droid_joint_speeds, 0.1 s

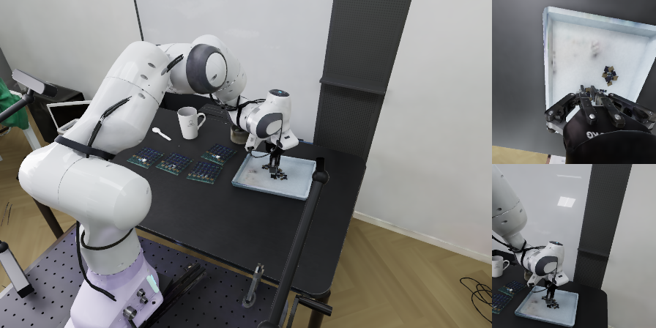R joints -2 57 -12 -90 19 144 55, 652 -151 21, -2 0 -100, 98 19 -2, 20. Camera -285 -437 862, 71 31 -63, 39 -92 -1

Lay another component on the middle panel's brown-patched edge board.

[0.00, -0.01, -0.01, -0.01, 0.01, 0.01, -0.01, 0.77]
